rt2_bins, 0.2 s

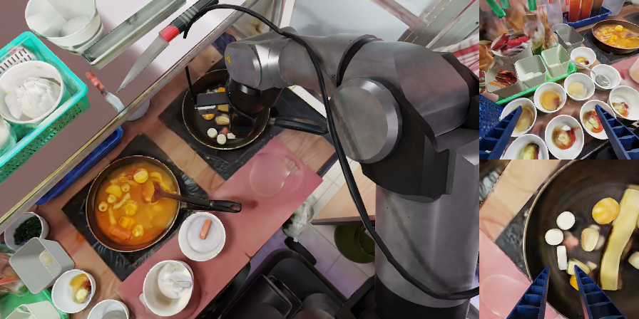R 421 -333 48, 4 21 -98, 72 -68 -12, 34. L 244 403 179, 73 -34 -59, -42 -91 0, 101. Camera 245 -159 721, 16 -17 -97, -72 -69 0

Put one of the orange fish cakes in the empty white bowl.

0 125 119 135 117 133 100 164 128 128 128 128 128 128 0
